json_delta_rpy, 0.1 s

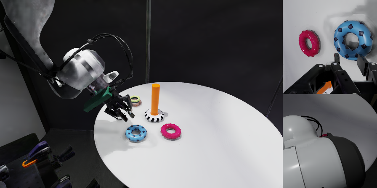R 515 -72 92, 36 -48 -80, -46 65 -60, 37. Camera 185 -493 500, 61 63 -48, 71 -70 -1

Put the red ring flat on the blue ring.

{"arm": {"position": {"x": 10.6, "y": -9.4, "z": -1.5}, "rotation": {"roll": 2.1, "pitch": 1.5, "yaw": 0.0}, "grip": 0.47}}
